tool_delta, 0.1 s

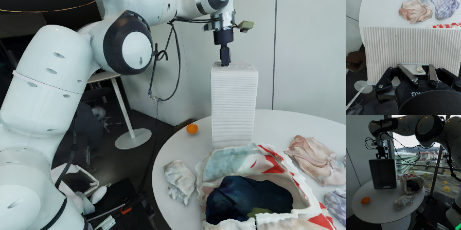R 197 164 739, -1 100 -1, -25 -1 -97, 70. Camera 556, -8 40 92, 98 20 0

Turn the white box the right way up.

R501499500501501526518
